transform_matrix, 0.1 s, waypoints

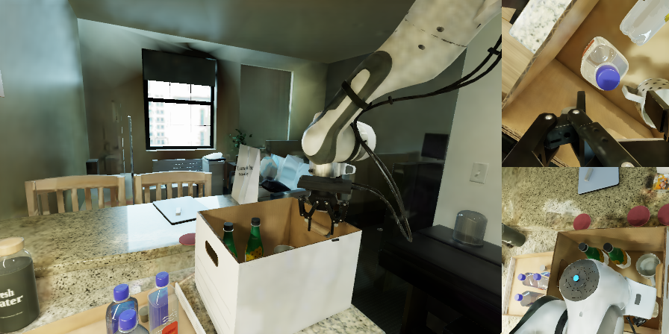R 477 -42 234, -2 -1 -100, 78 62 -3, 61. Camera -7 479 549, 86 -48 -19, -48 -87 4
matrix: -0.622 0.783 -0.024 0.477 0.783 0.622 -0.012 -0.042 0.006 -0.026 -1.000 0.234; gripper: 0.061

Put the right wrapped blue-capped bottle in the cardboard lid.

matrix: -0.642 0.766 -0.011 0.474 0.766 0.642 -0.003 -0.041 0.005 -0.010 -1.000 0.228; gripper: 0.060
